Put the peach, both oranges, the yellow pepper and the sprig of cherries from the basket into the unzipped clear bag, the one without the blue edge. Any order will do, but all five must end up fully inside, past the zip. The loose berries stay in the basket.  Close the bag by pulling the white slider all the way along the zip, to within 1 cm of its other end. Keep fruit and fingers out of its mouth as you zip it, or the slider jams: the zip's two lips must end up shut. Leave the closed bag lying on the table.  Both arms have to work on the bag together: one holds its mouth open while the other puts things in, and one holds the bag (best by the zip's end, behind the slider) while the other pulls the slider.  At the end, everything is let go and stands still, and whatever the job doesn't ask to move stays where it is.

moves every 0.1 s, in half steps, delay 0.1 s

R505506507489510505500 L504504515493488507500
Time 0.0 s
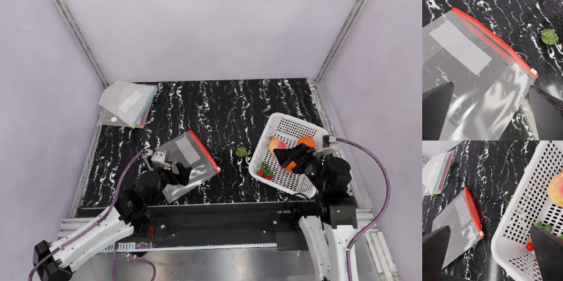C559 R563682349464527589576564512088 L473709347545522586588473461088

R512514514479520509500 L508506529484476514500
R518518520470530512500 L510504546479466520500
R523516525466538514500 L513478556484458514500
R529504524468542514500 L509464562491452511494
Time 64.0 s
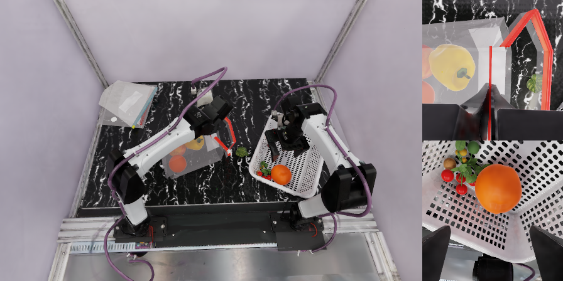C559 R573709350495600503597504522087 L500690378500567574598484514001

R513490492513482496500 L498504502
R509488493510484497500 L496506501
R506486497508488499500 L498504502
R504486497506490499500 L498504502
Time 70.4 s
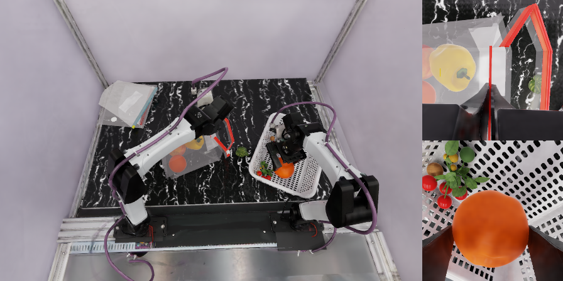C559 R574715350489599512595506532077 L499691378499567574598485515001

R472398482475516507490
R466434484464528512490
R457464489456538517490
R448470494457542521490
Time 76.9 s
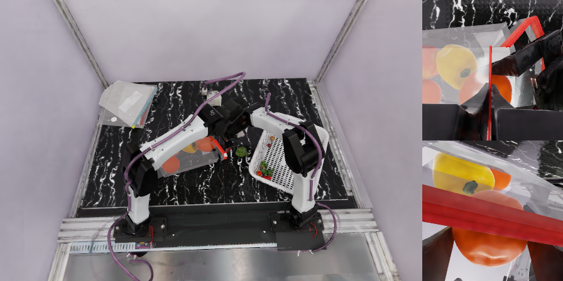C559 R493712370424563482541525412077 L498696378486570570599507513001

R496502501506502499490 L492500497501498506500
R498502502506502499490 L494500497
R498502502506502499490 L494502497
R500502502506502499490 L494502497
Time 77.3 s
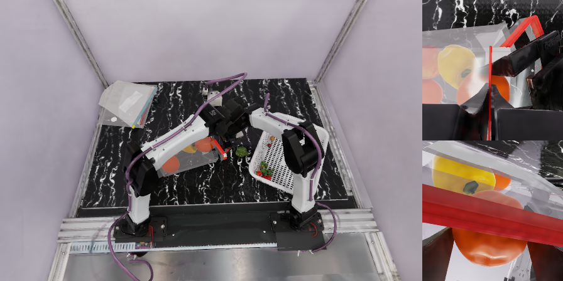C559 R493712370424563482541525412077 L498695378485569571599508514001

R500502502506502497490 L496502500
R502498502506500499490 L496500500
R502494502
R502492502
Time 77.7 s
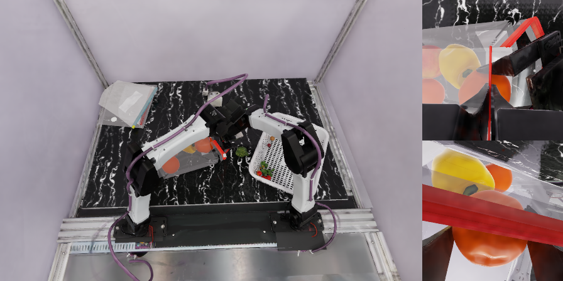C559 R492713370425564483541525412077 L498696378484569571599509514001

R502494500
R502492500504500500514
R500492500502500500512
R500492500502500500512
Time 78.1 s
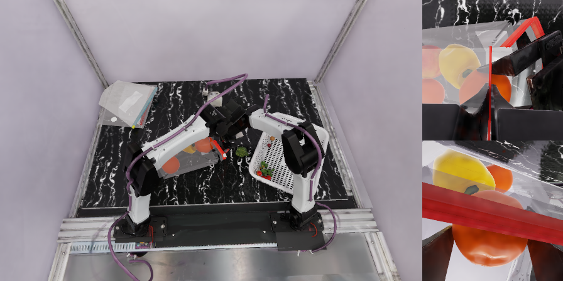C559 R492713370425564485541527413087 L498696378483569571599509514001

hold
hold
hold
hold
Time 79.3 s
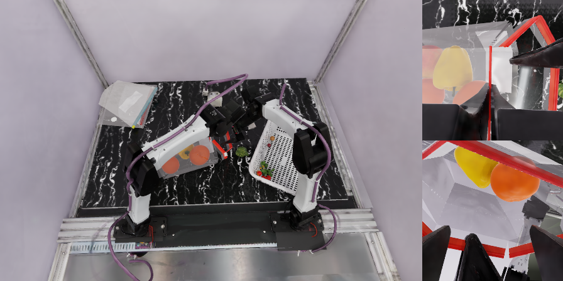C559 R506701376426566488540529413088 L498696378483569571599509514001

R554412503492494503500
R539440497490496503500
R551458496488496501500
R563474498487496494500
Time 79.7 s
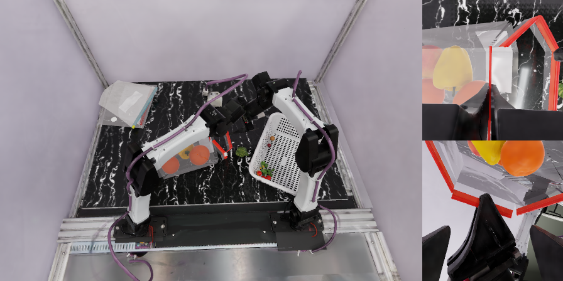C559 R513688377425566489541532414088 L498696378483569571599509514001

R576466507489496493500
R587484511493496489500 L494496499
R595514500490494483500 L488494499
R598538490489494476500 L482492496
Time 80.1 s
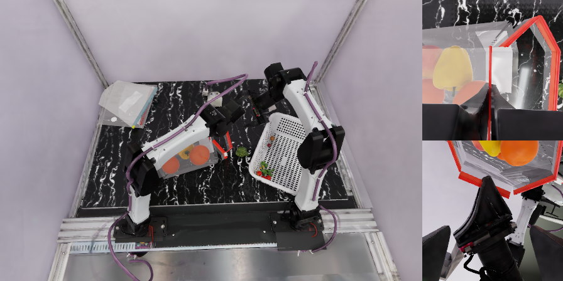C559 R524680379427568491541533415088 L498696378483569571599509514001

R589546483494494467500 L477490493
R579550478501492460500 L467486492
R571556464506490452493 L461480491
R572556453510492449493 L459478491
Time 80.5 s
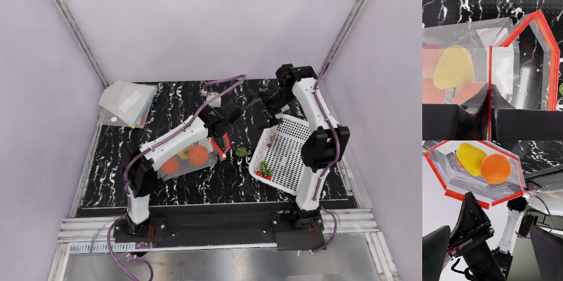C559 R537687376441580490549525417084 L494694377483568571598510514001

R573556445513492447491 L463480491
R571556448519492446495 L465484492
R568562456519492446493 L465488492
R567568460519492444495 L465490492
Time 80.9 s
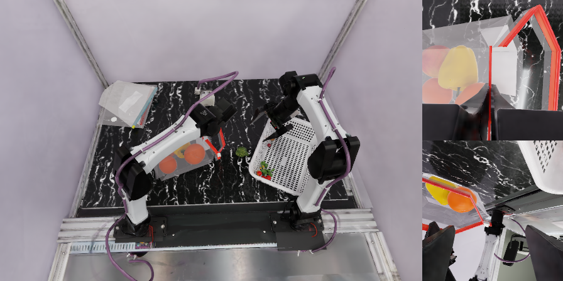C559 R547694365462593495557519420075 L489692377482568571598510515001

R569568466519492444493 L471474490498506500500
R569566466521492444500 L477460491498510498500
R570564468521494444493 L483448490496512498500
R570560470521494446500 L483438490496514498500
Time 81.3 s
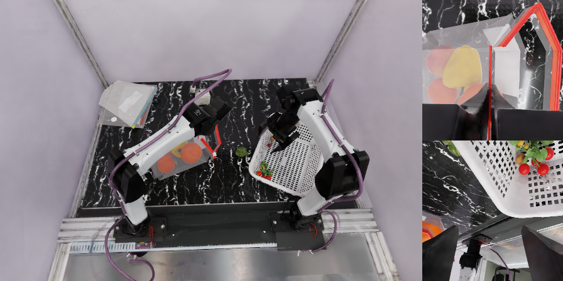C559 R555702357482598502564513425068 L486689376483568572599511513001

R556546487515498458500 L489444493499510496500
R551542494513500461500 L489450491499510496500
R545538497510500465500 L489458489496510498500
R543540491510502465500 L489460489496510498500
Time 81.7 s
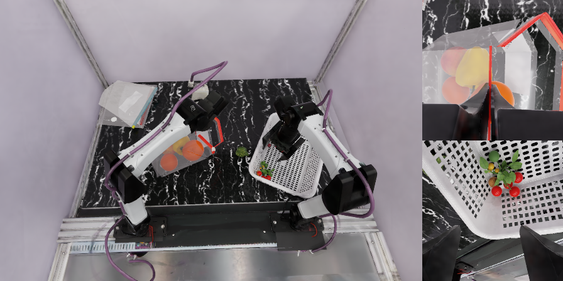C559 R562708353501600509569506428065 L485682376486568572599511509001

R540534489508502469500 L491460491497508496500
R532524498507504477500 L493472489497508496500
R523518507504504482500 L493472489497508496500
R517516510502506486500 L495474491497508496500
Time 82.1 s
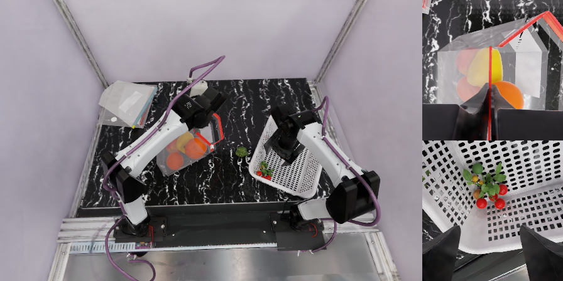C559 R565709351508599513570504429065 L484679376487568572599512507001

R513514508499504488500 L493468491497506494500
R513516506497504490500 L495466491499506494500
R513514506497504492500 L495468491499506494500
R512514503497504492500 L495472491497508496500
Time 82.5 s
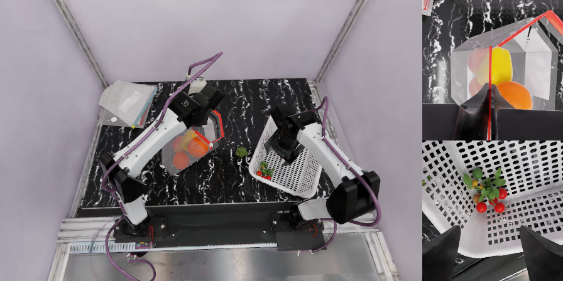C559 R566710352510598514570503429065 L483676376488568573599511506001

R508512503497504494500 L497478492497506496500
R506510503 L497482494497506496500
R502506500 L499490494499504496500
L499494494497504496500
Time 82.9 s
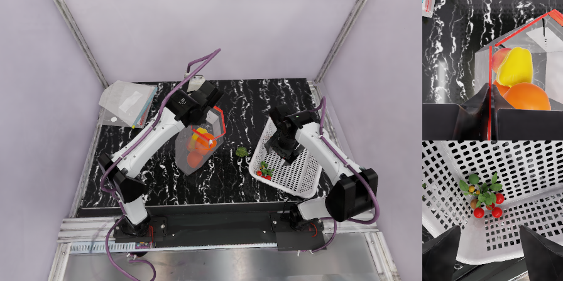C559 R567711352513598513569500428065 L483674376489568573599511505001

L500494496
L500494496
L499492496
L500490496
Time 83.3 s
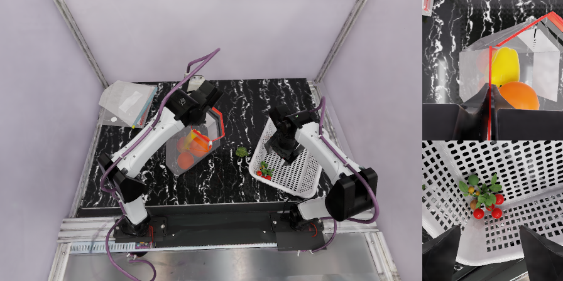C559 R567711352513598513569500427065 L483674375490569571599510504001

L500490498
L500492498
L500494498
L500496500
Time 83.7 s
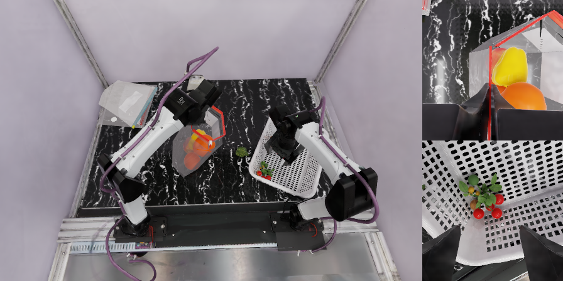C559 R567711352513598513569500427065 L483673375492570571600509503001

hold
hold
hold
hold
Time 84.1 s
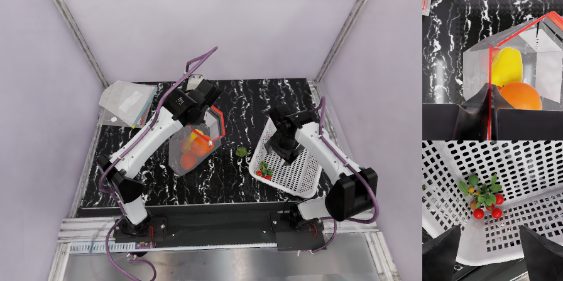C559 R567711352513598513569500427065 L483673375492569572600509503001

hold
hold
hold
hold
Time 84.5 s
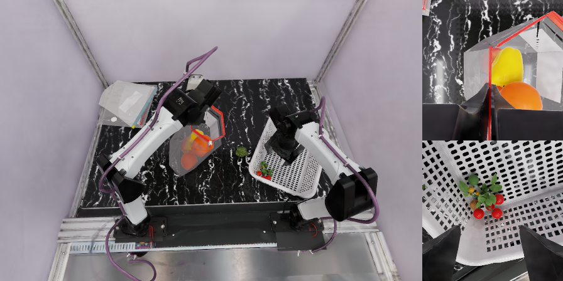C559 R567711352513598513569500427065 L483673375492569572600509503001

hold
hold
hold
hold
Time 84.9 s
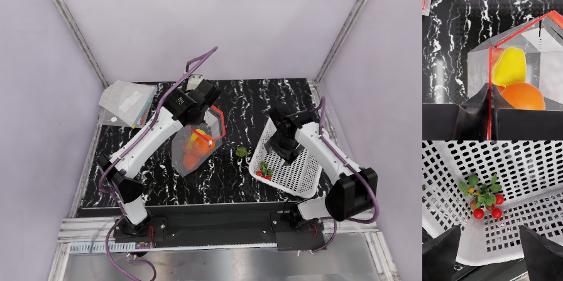C559 R567711352513598513569500427065 L483673375492569572600509503001

hold
hold
hold
hold
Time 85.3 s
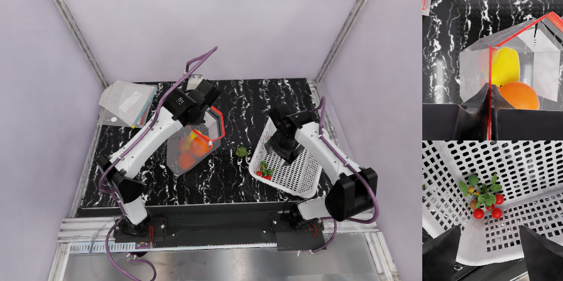C559 R567711352513598513569500427065 L483673375492569572600509503001

hold
hold
hold
hold
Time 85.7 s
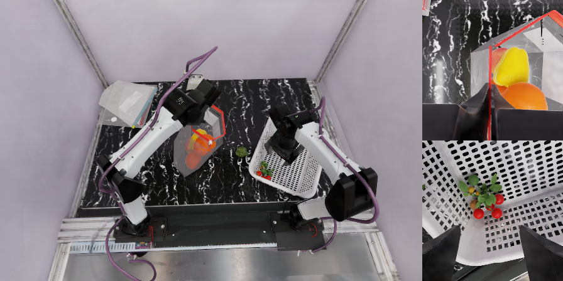C559 R567711352513598513569500427065 L483673375492569572600509503001

hold
hold
hold
hold
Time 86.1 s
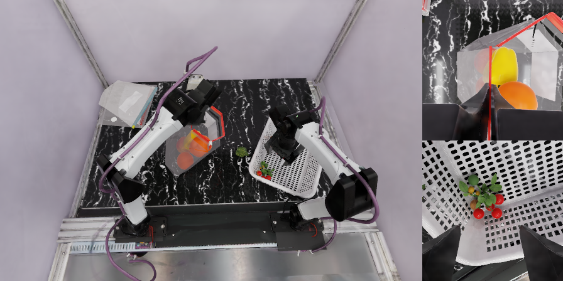C559 R567711352513598513569500427065 L483673375492569572600509503001

hold
hold
hold
hold
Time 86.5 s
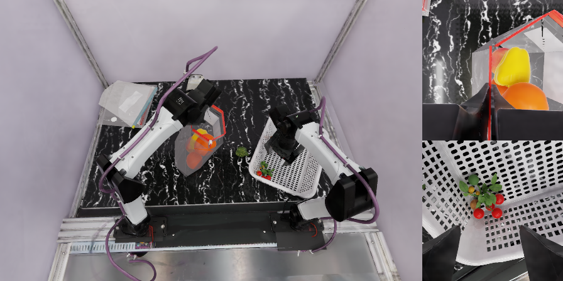C559 R567711352513598513569500427065 L483673375492569572600509503001

hold
hold
hold
hold
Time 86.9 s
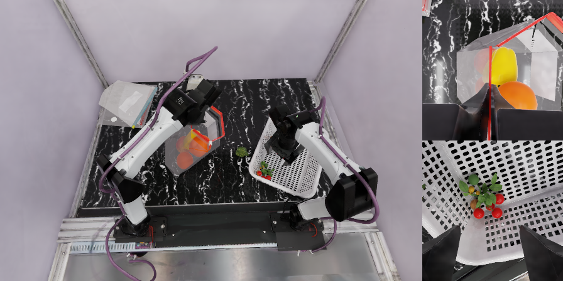C559 R567712352513598513569500427065 L483673375492569572600509503001

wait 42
R483516488495494511500
R467532474489490523500
R452546464486486534500
R442548467487484543500
R442554479493484539500
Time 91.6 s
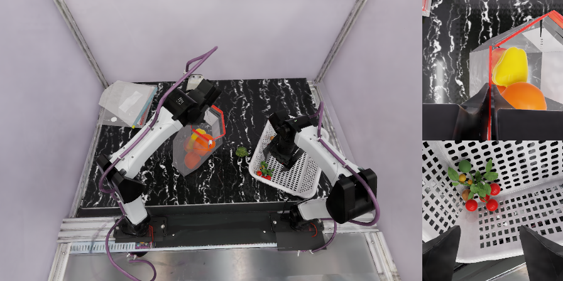C559 R563718344503600504571501430065 L483673375492569572600509503001

R447558489496486534500
R461562503501490524500
R470558514506494517500
R479552522509496511500
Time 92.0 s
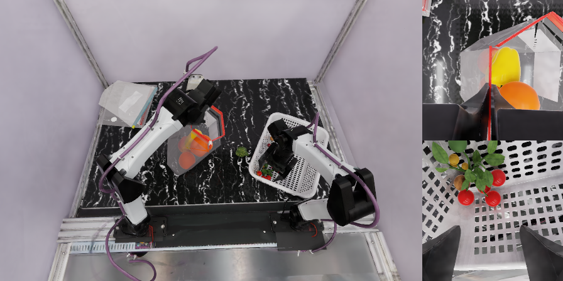C559 R558728340491600499573506432065 L483673375492569572600509503001

R483536524509496509500
R485532522507496507500
R487530521505496505500
R490532515
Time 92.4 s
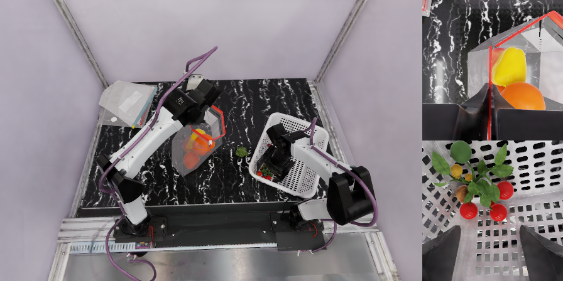C559 R557732341489599501573509433065 L483673375492569572600509503001

R492530513
R492528513
R493526511
R493526509
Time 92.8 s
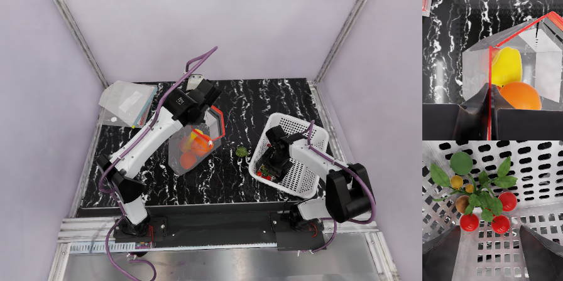C559 R557735342489599502574510433065 L483673375492569572600509503001

R493524509
R493518507
R493514507
R493510505500498502460
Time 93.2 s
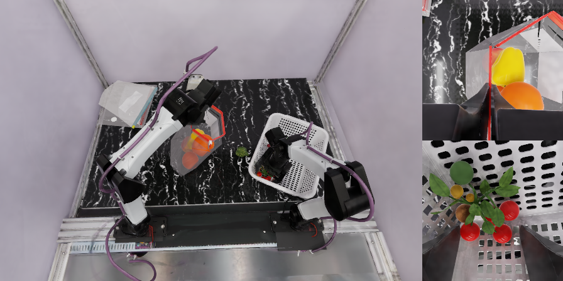C559 R557737342488599502574510433060 L483673375492569572600509503001

R493508505500498502460
R495508505500498502460
R495508505500498502460
R495508505500498502460
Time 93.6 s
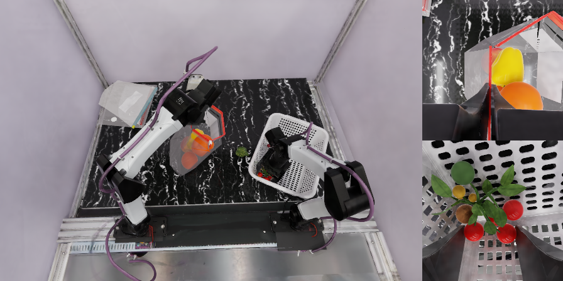C559 R557737342488599502574510433054 L483673375492569572600509503001

R495508505
R495506505
R495506505
R497506506
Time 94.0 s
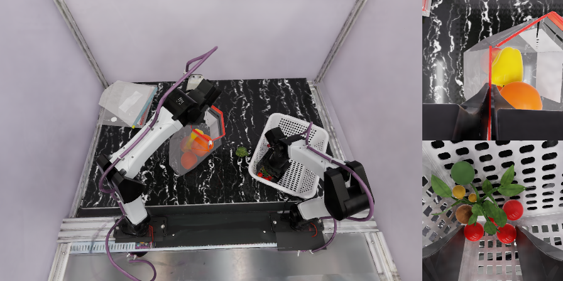C559 R557738342488599502574510433054 L483673375492569572600509503001

R497506506
R497506506
R497506506
R497506506
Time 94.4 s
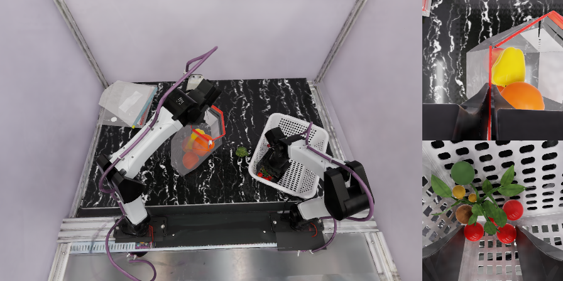C559 R557738342488599502574510433054 L483673375492569572600509503001

R497506506
R497506506
R497506506
R497506506
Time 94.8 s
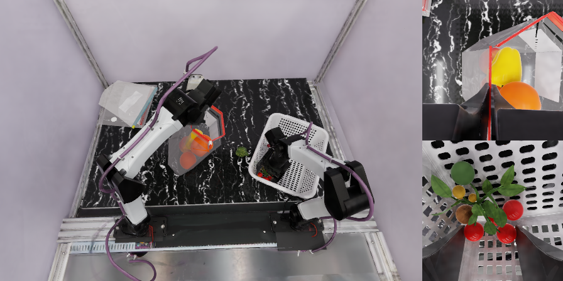C559 R557738342488599502574510433054 L483673375492569572600509503001

R497506506
R501460508
R504416513
R510370515
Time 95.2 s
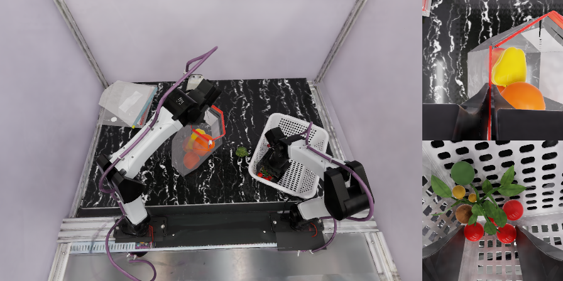C559 R556735342488599500574509433054 L483673375492569572600509503001

R512342516
R515340508498500502490
R515346496492500503490
R502360500482504516490
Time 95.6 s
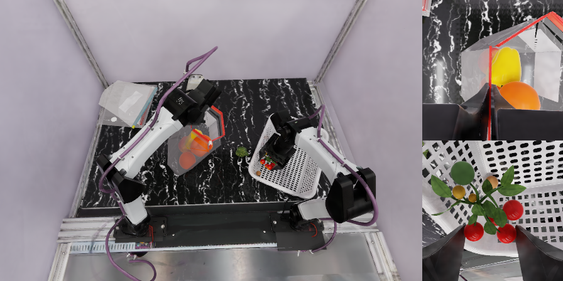C559 R556711349486599507573516434054 L483673375492569572600509503001

R491372505474508527490
R476386513469512538490
R462386517470512545490
R441390519480512550490
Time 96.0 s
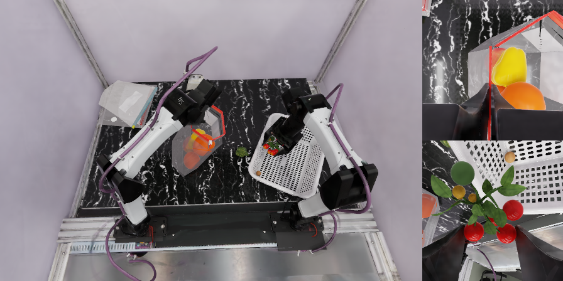C559 R554693356472596501566520428054 L483673375492569572600509503001

R427394519487512553490
R419406516487514555490
R415414520483518554490
R410424523475518553490
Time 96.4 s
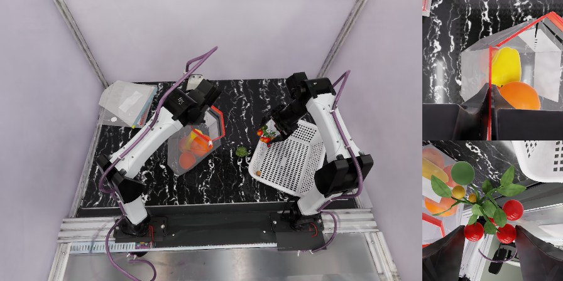C559 R542679361448586499555532423054 L483673375492569572600509503001

R408430527470518551490
R423442517475514539490
R422440514473514537490
R420436514471514539490
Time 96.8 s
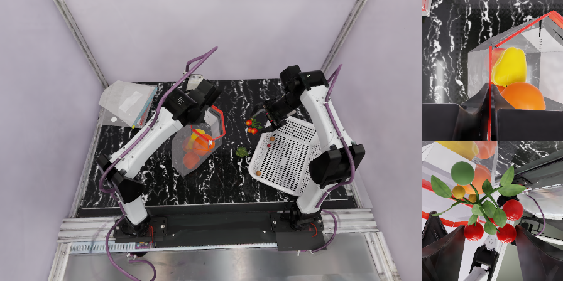C559 R531673365435575493544531416054 L483673375492569572600509503001

R434440514476512533490
R427444517475514535490
R429444519479514536490
R427438523483514536490
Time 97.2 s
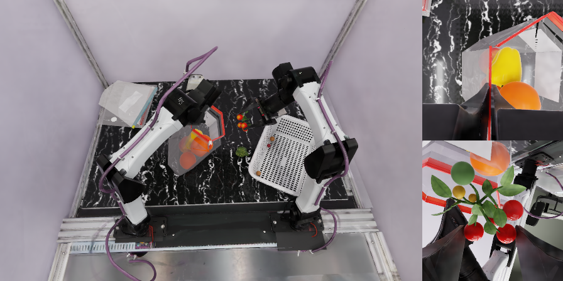C559 R521668367425566489535525410054 L483673375492569572600509503001

R443446521490510531490
R451450522492510529490
R457452521495510526490
R458454517495508526490
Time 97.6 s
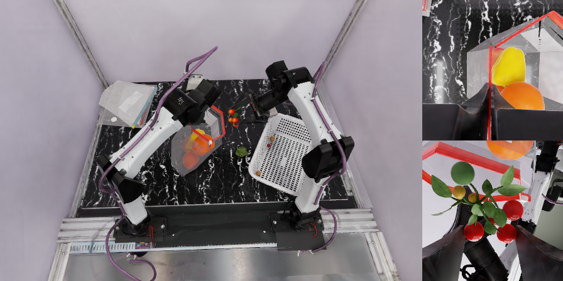C559 R515664371419558491528525407054 L483673375492569572600509503001

R460460513495506524490
R465464510495504522490
R471468508496502520490
R473468505496502518490
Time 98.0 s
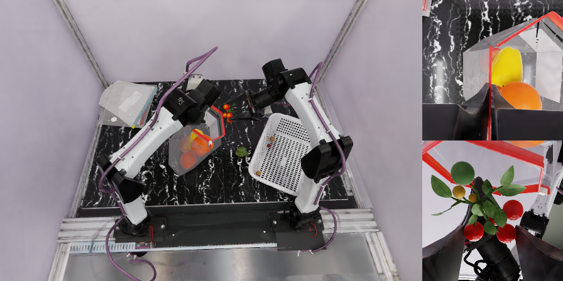C559 R511662373416553493524525406054 L483673375492569572600509503001

R473470505496502518490
R473472503494502517490
R478474501496500516490
R484472498498500514490
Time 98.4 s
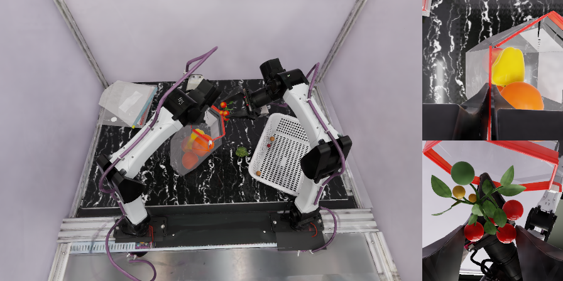C559 R508661374414550493521524405054 L483673375492569572600509503001

R490474497499498512490
R491476495499498510490
R493478493499498510490
R493478493501498510490
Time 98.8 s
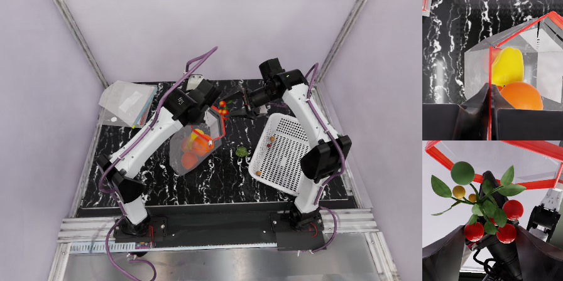C559 R508660374413549493521524405054 L483673375492569572600509503001

R493480493501498508490
R495484493501498506490
R499486494
R501490494
